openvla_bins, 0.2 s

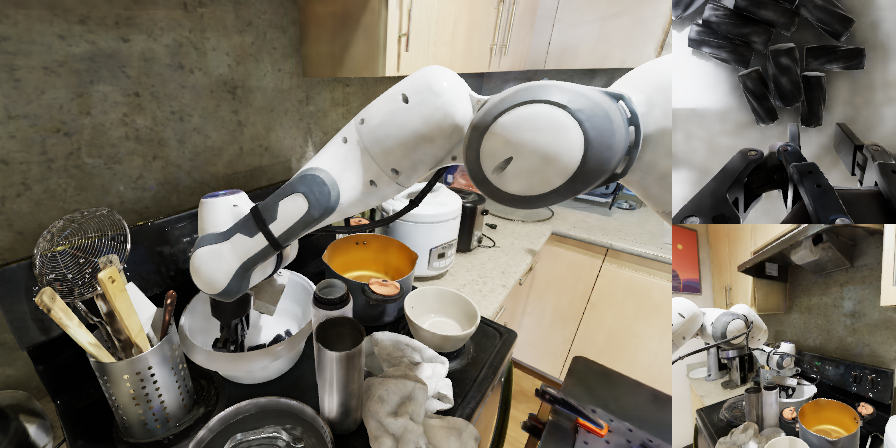R -204 272 668, -2 93 37, -6 37 -93, 28. Camera 542, -2 -91 -42

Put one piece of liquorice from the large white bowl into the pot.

132 130 129 128 128 128 91
